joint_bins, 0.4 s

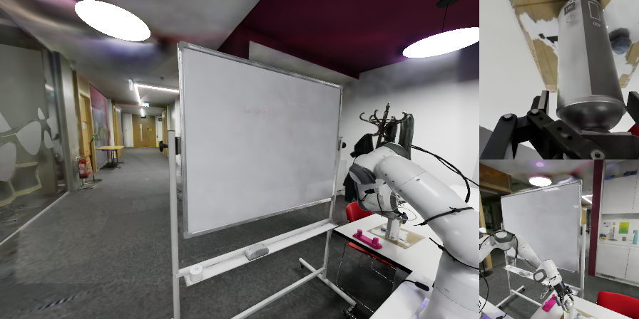R joints 1 52 -54 -119 38 171 31, 337 -591 130, -11 -61 -79, 98 -18 0, 84. Camera -43 806 639, 86 -49 -14, -49 -87 4

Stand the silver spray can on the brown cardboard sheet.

141 124 119 120 127 125 131 254
